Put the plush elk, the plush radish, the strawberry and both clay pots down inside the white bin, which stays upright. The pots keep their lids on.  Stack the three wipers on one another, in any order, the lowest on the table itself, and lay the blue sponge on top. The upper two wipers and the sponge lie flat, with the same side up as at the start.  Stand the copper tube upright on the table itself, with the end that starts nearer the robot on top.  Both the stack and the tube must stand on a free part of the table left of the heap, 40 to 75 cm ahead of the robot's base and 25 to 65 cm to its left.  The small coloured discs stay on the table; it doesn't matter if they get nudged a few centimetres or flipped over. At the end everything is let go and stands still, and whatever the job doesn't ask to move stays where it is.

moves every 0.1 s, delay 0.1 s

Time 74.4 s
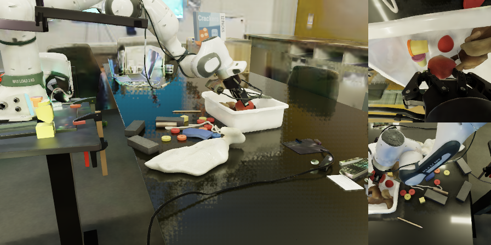C520 R572605581549587511476501597066e443501536

R502521496
R500516495
R500512496
R501510496
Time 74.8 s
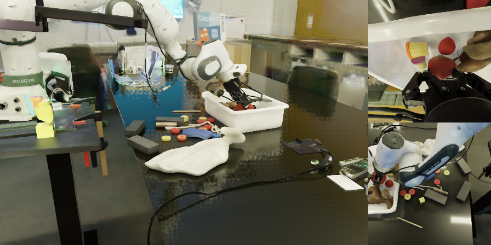C520 R572608581548587511476501597066e443504536

R501510496
R501510496
R501510496
R501510496
R501509496
R501507497
R501505499
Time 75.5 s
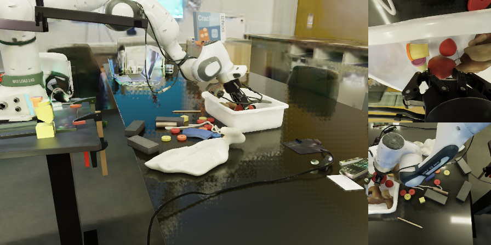C520 R572610580547587511476501597066e443505536

R501502500
hold
hold
hold
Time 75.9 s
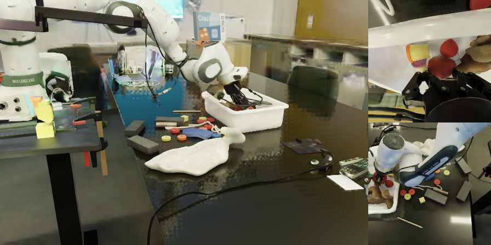C520 R572611579547587511477500597066e443507535

hold
hold
hold
R499500499500501501516
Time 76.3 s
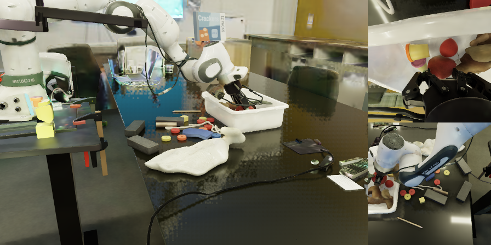C520 R572610580547587511477500597066e443507535

R499500499500501501516
R499499500500501500516
R500499500500501500511
hold
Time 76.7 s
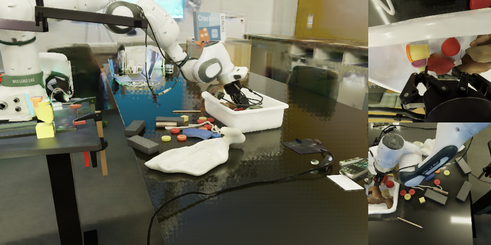C520 R572611579547588511477500597081e443507535

hold
hold
hold
hold
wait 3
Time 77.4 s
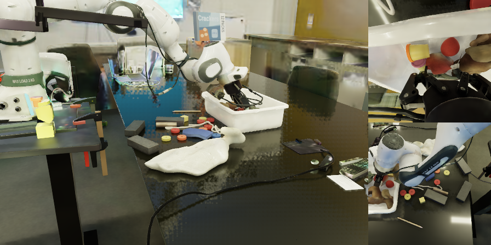C520 R572611579547588511477500597082e443507535

R497485499
R495470498500500501500
R493448497499499502500
R491431496499498502500
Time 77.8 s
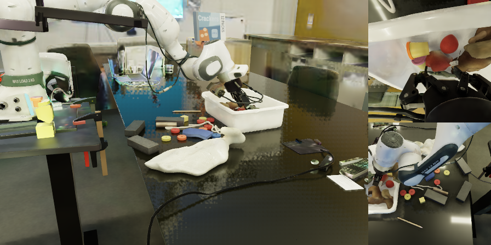C520 R573606580548587511477500597082e443503535

R475427492497493503500
R459430488496488503500
R433456482494482505500
R413478478493477506500
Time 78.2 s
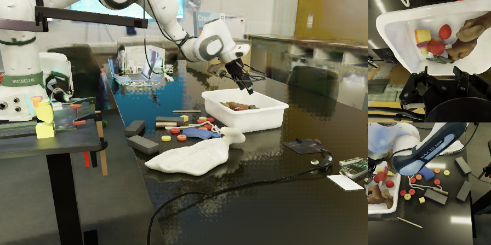C520 R572586579548587511474502596082e442485534

R400496476493474507500
R394504476493473507500
R393503477493473507500
R395500478493473506500
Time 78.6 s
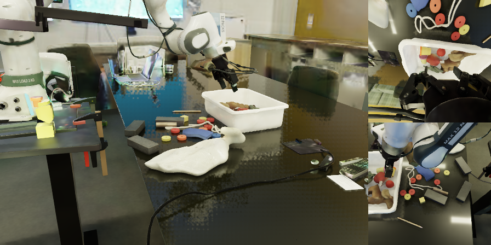C520 R549585573538591514454506589082e436465526

R398497479493473506500
R400495479492473505500
R403494478492474505500
R404494478492474505500
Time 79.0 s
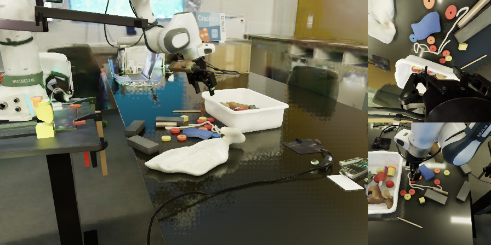C520 R522588567527595514434508575082e429452520

R406494479492474506500
R407494478492473506500
R409495477491473506500
R410495476491473507500
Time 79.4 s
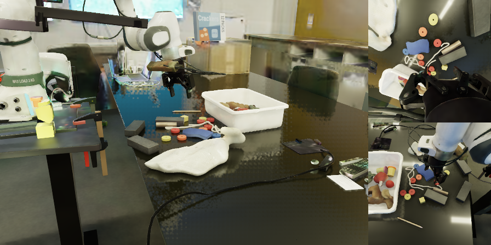C520 R496589561516598511418507557082e421442516

R411495476491473506500
R413495477491473506500
R418495478492474504500
R423495480493476504500
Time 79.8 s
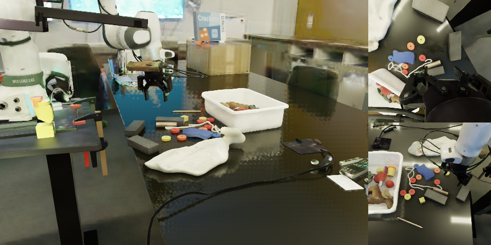C520 R470592555505600504407503536082e413435514

R441497486496482503500
R458499492498488502500
R478498496499493500500
R491496500500494499500
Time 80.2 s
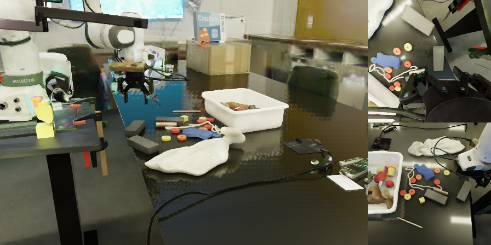C520 R452593551499600499403499523082e407432514

R499495503501495498500
R502494504501496498500
R502494504501496498500
R502494504501496498500
R501494504501496498500
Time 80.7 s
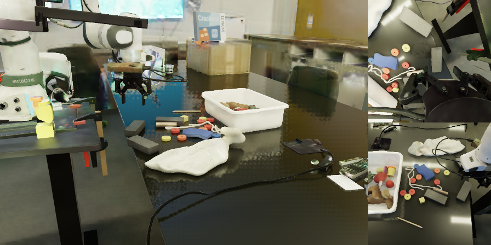C520 R450593551498600499402498521082e406431514

R500495503501497498500
R499497502
hold
hold
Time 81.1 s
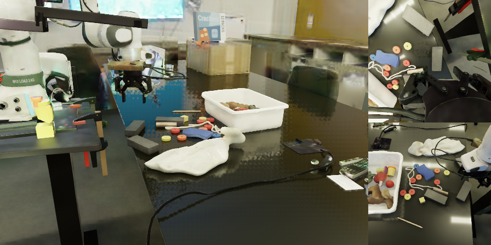C520 R450592551500600499402500519082e405431515

hold
hold
hold
hold
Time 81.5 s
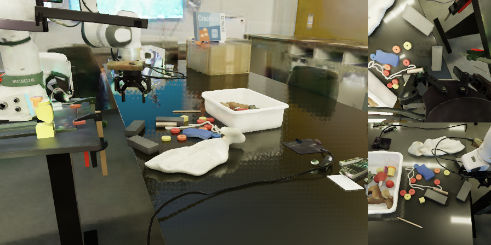C520 R450592552500600500402500518082e405431515

R503516503502502500500
R505532506503503500500
R503551506503504500500
R501566507502503502500
R500567506500503503500
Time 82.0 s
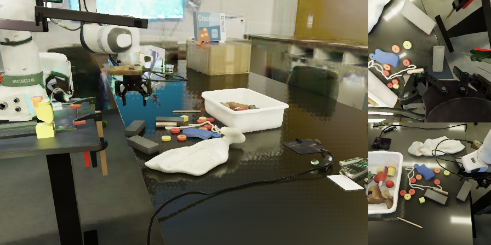C520 R451597552503600503402502518082e410434517

R502562504499502502500
R505552503499502501500
R506544502
R506535501498502500500
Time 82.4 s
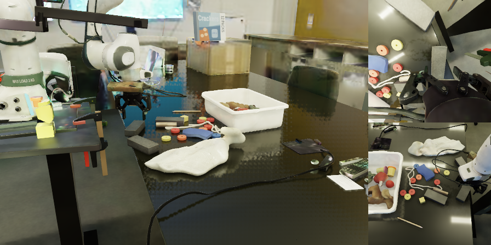C520 R450612553501600504402500518082e422445528

R506529500498502500500
R503520497497501501500
R501512494496500501500
R501508494496500501500
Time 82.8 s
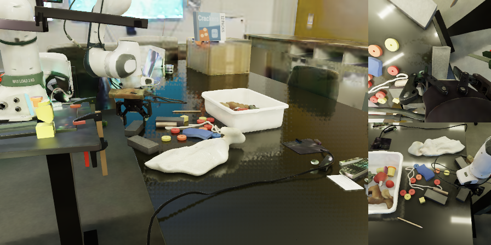C520 R450618553501600503402500518082e425451533

R502507495496501501500
R502507495496501501500
R502507495496501501500
R502506495497501501500
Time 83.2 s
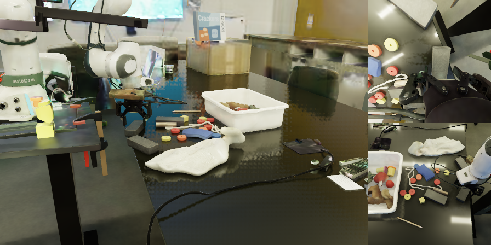C520 R450618553500600503401500517082e425451533

R502506495497501500500
R502506497497502500500
R501505498
R500504499
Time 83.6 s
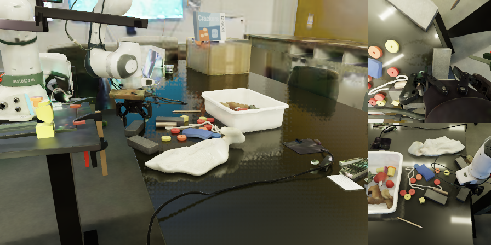C520 R450619552500600501402500518082e425452533

R500503500
hold
hold
hold
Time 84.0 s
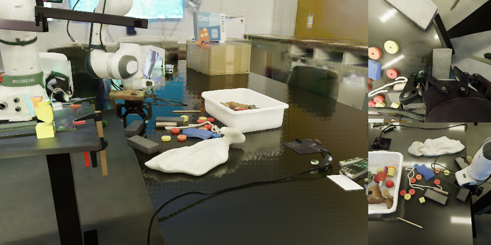C520 R450620551500600499402500519082e425452535

hold
hold
hold
R500499501501500500460
R500499501501500500460
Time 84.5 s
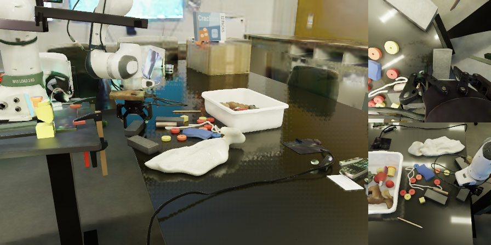C520 R450620551500600499402500519081e425452535

R500499501501500500460
R500499501501500500460
R500499501501500500460
R500499501501500500460
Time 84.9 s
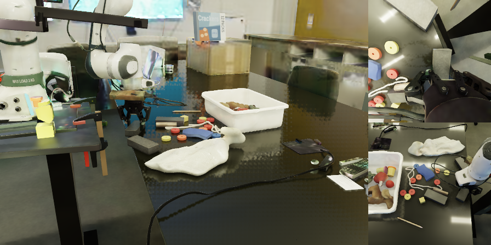C520 R450620551500600499402500519050e425452535

R500499501501500500460
R500499500501500500460
hold
hold
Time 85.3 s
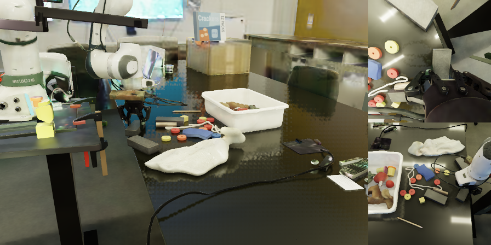C520 R450620552500600500402500519049e425452535

hold
hold
R496483498499497501490
R494466495497495501490
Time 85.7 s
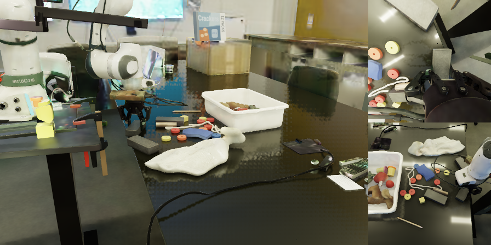C520 R450619552500600500402500519049e425452533

R497446501496499501490
R502431507496502500490
R506441533496510500490
R506459553496516500490
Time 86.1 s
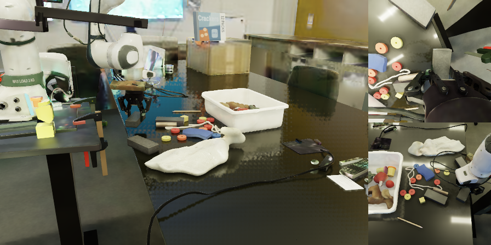C520 R451608556499600500402499520049e421444526

R504480572496519501490
R503496585496521502490
R506503588497522502490
R508507588497522502490
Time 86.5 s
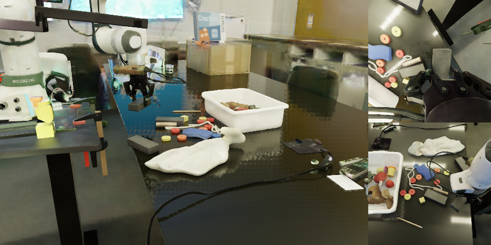C520 R454599576500600499407501537049e414439528

R510510586497522502490
R511511585497521502490
R511511586498521502490
R511511586498521502490
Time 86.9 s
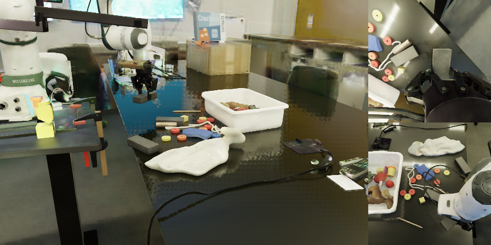C520 R457598601500600499416501555049e416445540

R510511586497521502490
R510511587497521501490
R510523583498520501490
R510535580499518500490
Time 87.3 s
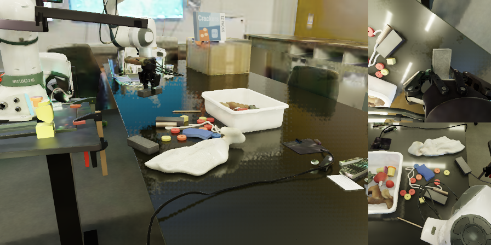C520 R460598626500600499429501570049e417455551

R508551558500513500490
R507563538500507499490
R505558520500503499490
R505548513501501499490
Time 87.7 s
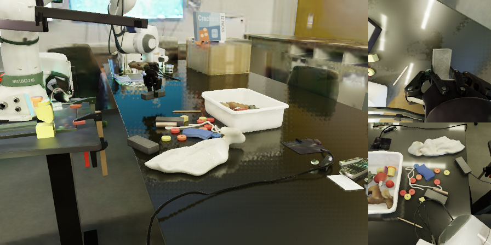C520 R462609642501600501437500578049e418468561

R504532509
R503521507
R500510503499499500490
R496505498497498501490
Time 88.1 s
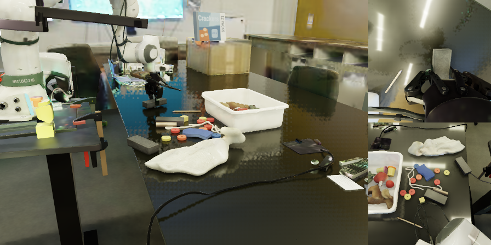C520 R463618643501600502438499578049e420476564

R495503497497498501490
R495503497497498501490
R495503497497498501490
R495503497497498501490
R495503497497498501490
R496503498498499501490
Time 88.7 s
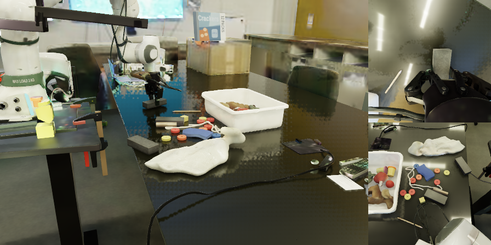C520 R463618643501600502438499578049e420476564

R497502500
R498502501
hold
hold
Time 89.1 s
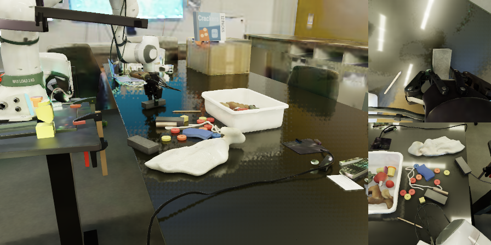C520 R462619643500600500437500577049e420476564

hold
hold
hold
hold
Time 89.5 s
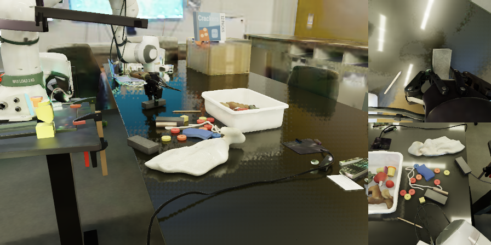C520 R462619643500600500437500578049e420476565

hold
hold
R500500500500500500520
R500499500500500500520
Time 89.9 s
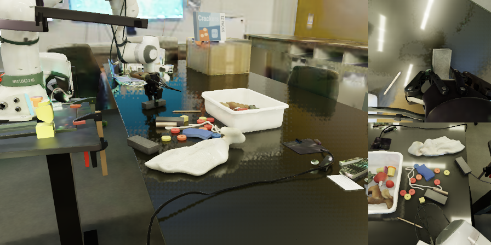C520 R462619643500600500437500578049e420477565

R500499500500500500520
R500500500500500500514
hold
hold
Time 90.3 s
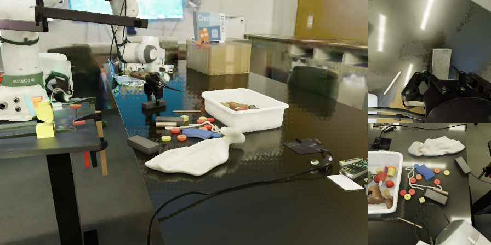C520 R462619643500600500437500578070e420477565

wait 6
R497483496499499502500
R495466492498499503500
R499445488499501502500
R502429484500503501500
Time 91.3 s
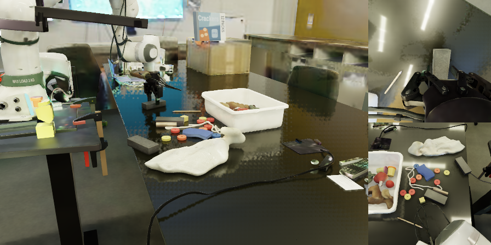C520 R462616643499600499437500578070e419475564

R512435463502510500500
R519448444503515499500
R525468427502519499500
R529482419503521498500
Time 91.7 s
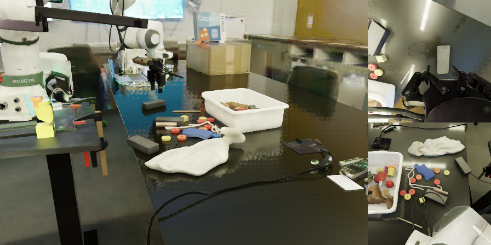C520 R468600636499600501444499583070e418463557

R529489418503521498500
R527490420502520498500
R526488422502519499500
R526486424502517499500
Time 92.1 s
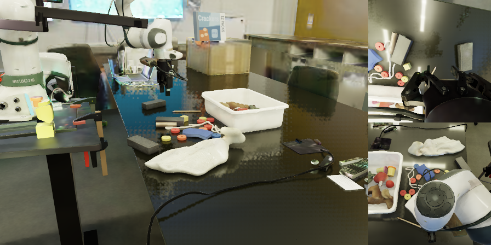C520 R480598612500600501460499592070e421455547

R526485425502517499495
R526485425501516499495
R524486430501515499495
R522486435501514500500
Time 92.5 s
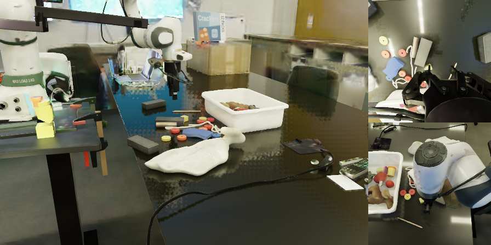C520 R491596589500600501477499597064e423451538

R517490453500512500500
R512494467499510500500
R503496484499506501500
R497496494499504501500
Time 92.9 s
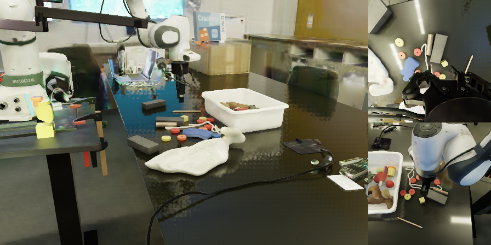C520 R498595574500600500489500599064e424449532

R496495499
R496495500
R497495500
R497495500
R497495500
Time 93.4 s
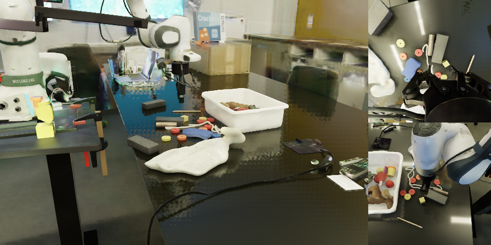C520 R498595573500600500490500600064e424449532

R497496500
R497497500
R497498499
R497500498
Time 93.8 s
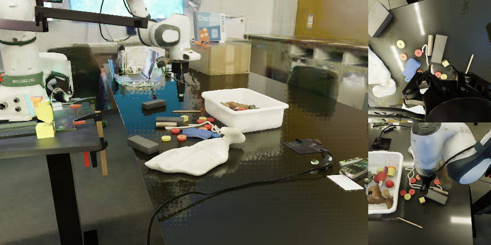C520 R498594574500600500492500600064e423449532

R498501498
R498501498
hold
hold
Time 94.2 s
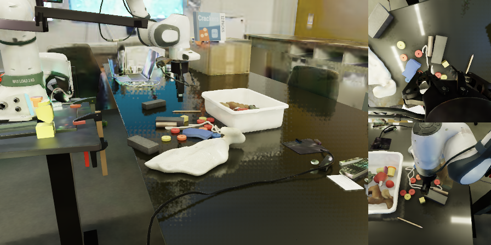C520 R497594574499600499492500600064e423449532

hold
hold
hold
hold
hold
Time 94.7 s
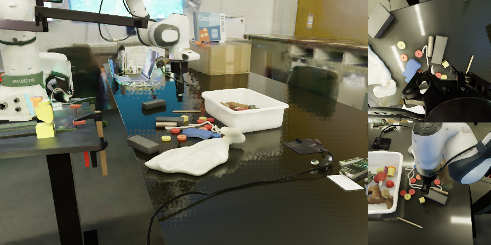C520 R497594573499600499492501600064e423448532

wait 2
R505518501502493498500
R507535502503487497500
R504552502502483498506
R501565502501483499506
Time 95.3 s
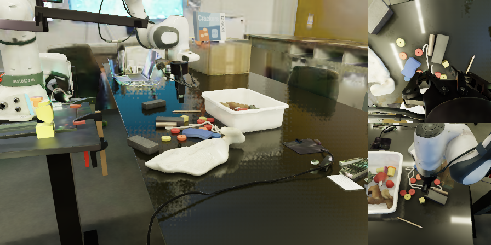C520 R497597573502600500486500599064e425450532

R502560504500489500505
R505551506500495500500
R509539506
R511531505500500499500
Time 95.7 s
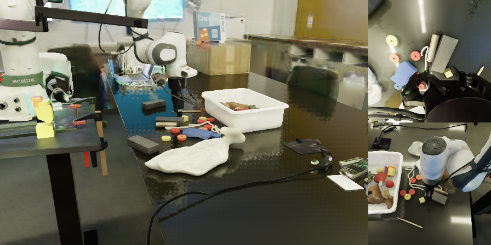C520 R495612573501600501478499598070e431459534

R511523504499503499500
R510519504499507500500
R510515503499511500493
R509512503499514501493
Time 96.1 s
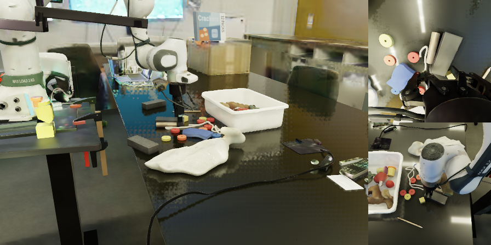C520 R496617573501600501482499598069e433463535

R508510503499515501490
R508509502498515501500
R507508502498514501492
R506508502498513502500
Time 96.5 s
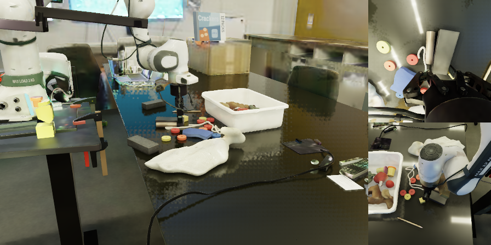C520 R497618573502600501496499600058e433464536

R502507500498507502500
R500505498499501502500
R500505498
R500505498
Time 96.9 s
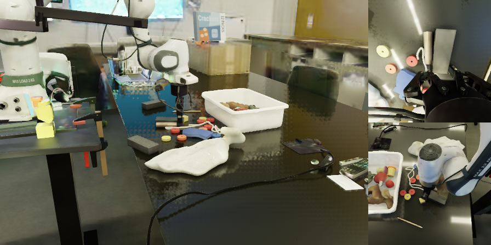C520 R497618573502600501503499600055e433464537

R500505498
R500505498
R500505498
R501505500
R501504501
R502503502
